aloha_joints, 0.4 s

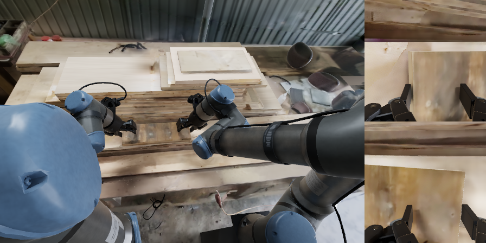R joints -55 -105 -130 -18 102 31, 457 -79 134, 12 34 -93, 11 -94 -33, 62. L joints -76 -97 -136 -32 69 10, 453 188 134, 17 -32 -93, 3 -94 33, 62. Camera 25 43 849, 55 -13 -82, -10 -99 9
[-1.320, -1.692, -2.368, -0.562, 1.209, 0.168, 0.71, -0.967, -1.831, -2.272, -0.307, 1.788, 0.540, 0.71]

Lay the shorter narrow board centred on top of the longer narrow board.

[-1.350, -1.678, -2.338, -0.598, 1.206, 0.139, 0.70, -0.988, -1.797, -2.253, -0.360, 1.801, 0.516, 0.70]
